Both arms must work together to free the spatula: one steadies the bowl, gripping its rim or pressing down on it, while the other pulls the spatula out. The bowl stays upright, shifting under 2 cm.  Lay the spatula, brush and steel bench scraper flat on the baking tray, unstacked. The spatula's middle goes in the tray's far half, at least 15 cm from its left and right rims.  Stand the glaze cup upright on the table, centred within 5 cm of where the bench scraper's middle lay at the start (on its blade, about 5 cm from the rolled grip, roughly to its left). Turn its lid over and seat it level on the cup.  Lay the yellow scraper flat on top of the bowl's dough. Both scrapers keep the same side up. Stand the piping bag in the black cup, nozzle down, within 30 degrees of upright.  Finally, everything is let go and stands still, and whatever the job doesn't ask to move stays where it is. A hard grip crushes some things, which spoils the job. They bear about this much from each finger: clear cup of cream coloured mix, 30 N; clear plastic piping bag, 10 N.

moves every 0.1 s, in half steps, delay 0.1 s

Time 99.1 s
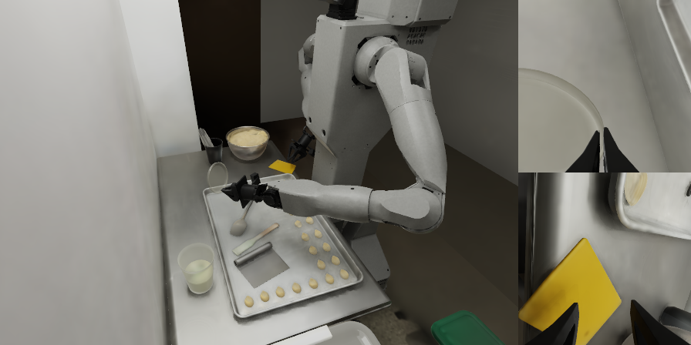C535 R545703574439568458443427463041e580602682 L469671472414525544522597488003e610633399

R576520571472486541500
R582520572470486541500e528498498
R556516547476488534500e515516492
R521512521481490527500
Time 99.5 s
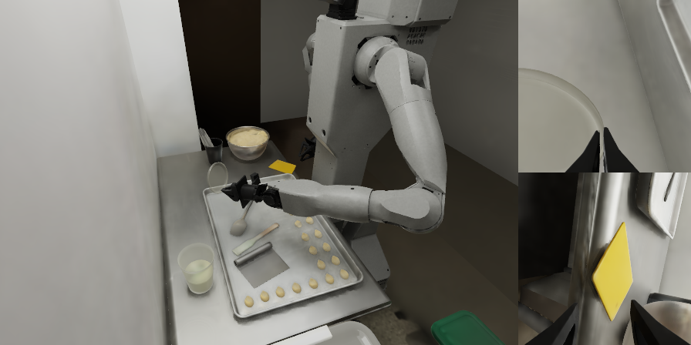C535 R560708586432549446461413471041e585599683 L469671472414525544522597488003e610633399

R468506488487496521500
R446496464491500514500
R458486461493500510500
R472482474493498510500e489512496
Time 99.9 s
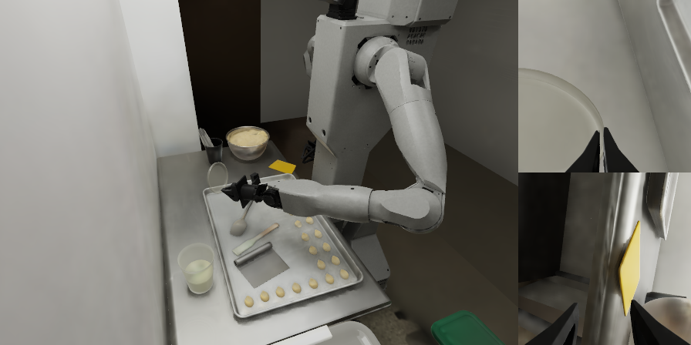C535 R560714588430542443467409473041e587603681 L469671472414525544522597488003e610633399

R481480481493498508500e488506498
R476478482493498508500
R477478486493498508500
R480480485495498509500
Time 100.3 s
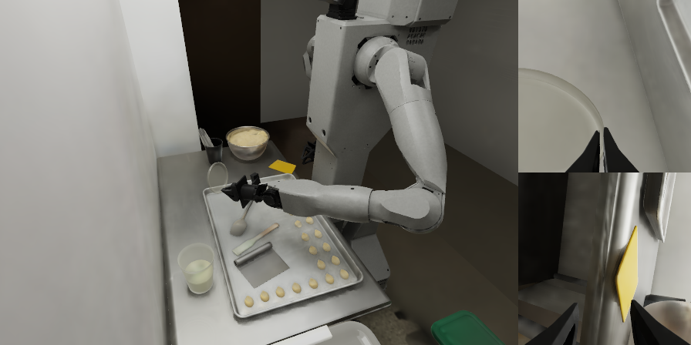C535 R560713587430541442468409474041e586604680 L469671472414525544522597488003e610633399

R487486489496500505500
R492490491
R496494494
R497496497
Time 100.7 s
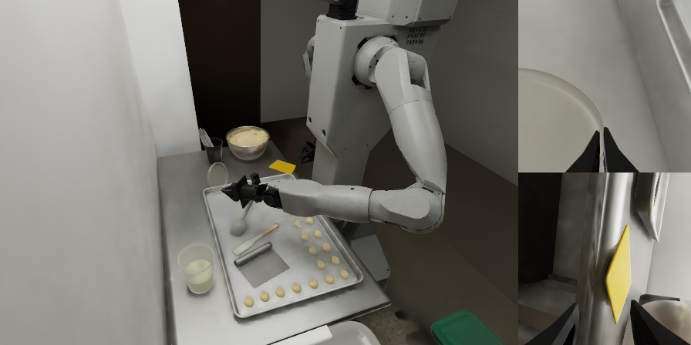C535 R559711586429539441470408476041e586604681 L469671472414525544522597488003e610633399

hold
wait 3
R482508484
R462514467
R450518459
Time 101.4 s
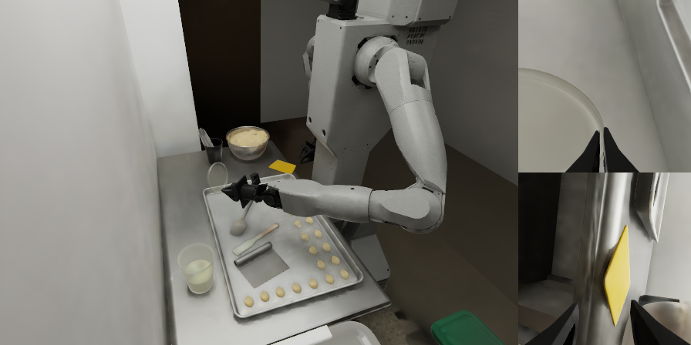C535 R555713584429539441470408475041e585606680 L469671472414525544522597488003e610633399

R452518459
R472512476
R490506491
R504506501
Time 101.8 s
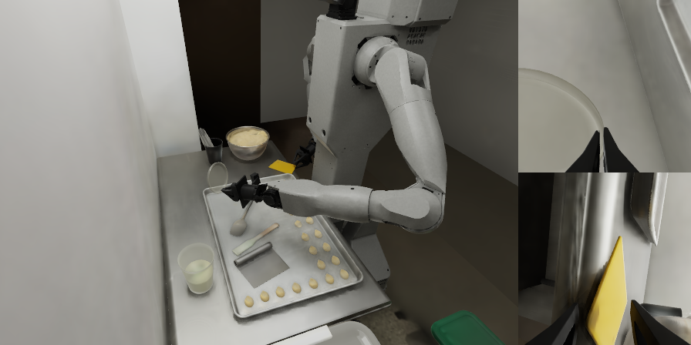C535 R548713577428537441471407477041e585611678 L469671472414525544522597488003e610633399

R504506506
R505504504
R505504504
R505504504
R503502503
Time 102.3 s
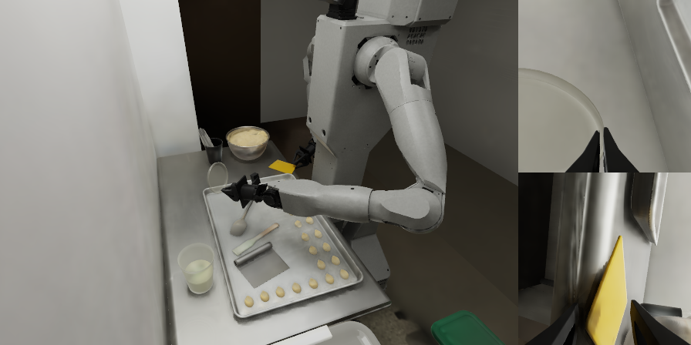C535 R548714577428537441471407477041e585611677 L469671472414525544522597488003e610633399

hold
hold
hold
hold
R500500500500500500460
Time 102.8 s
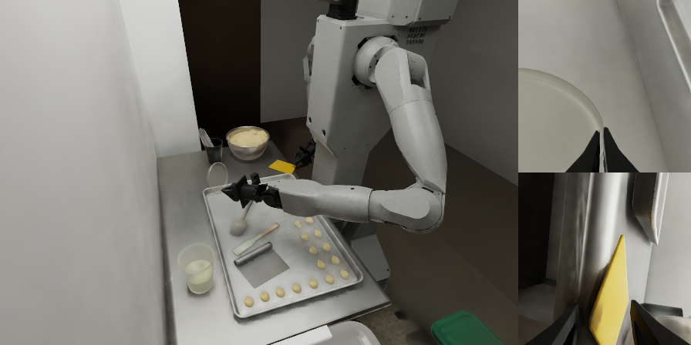C535 R548714578428537441471407477041e585611677 L469671472414525544522597488003e610633399

R501500498500500500460
R501500498500500500476
R498498499499500502493
R499506502501500498495
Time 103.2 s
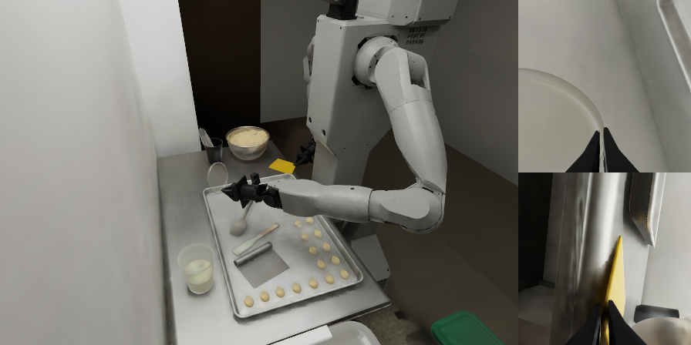C535 R549713577429536440473407477006e585611678 L469671472414525544522597488003e610633399

R499506502501500498495
R501506503501500498495
R503486505
R504468506
R504438506
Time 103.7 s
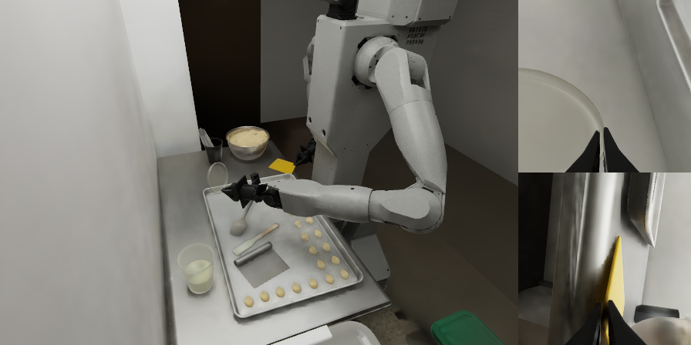C535 R549711577429537440471407477005e584608679 L469671472414525544522597488003e610633399

R505420504
R503420499
R499430497
R496454494
